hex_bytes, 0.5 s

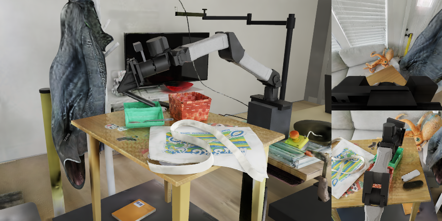R -164 244 1092, -94 29 -15, -16 1 99, 34. Camera 367, 0 28 96, 100 0 0

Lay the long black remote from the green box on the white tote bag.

8A86986738E3782771FFF
